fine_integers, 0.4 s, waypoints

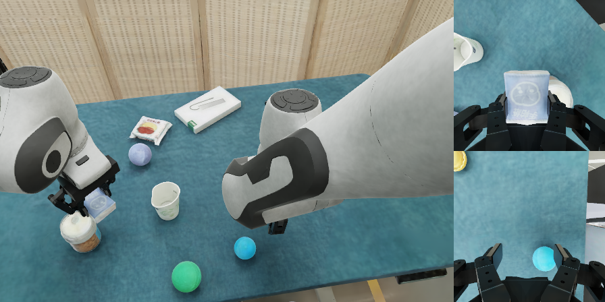R 342 -129 113, 0 0 -100, -100 -1 0, 66. L 373 245 147, 0 0 -100, -72 69 0, 44. Camera -29 -12 771, 65 -4 -76, -6 -100 0
34197,-12874,11328,-22272,22140,48,6573,37315,24492,14704,12377,-28848,26,4351

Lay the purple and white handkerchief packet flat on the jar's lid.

31936,-9209,10221,-22197,22145,-19,6621,36382,28976,13558,12323,-28888,28,344
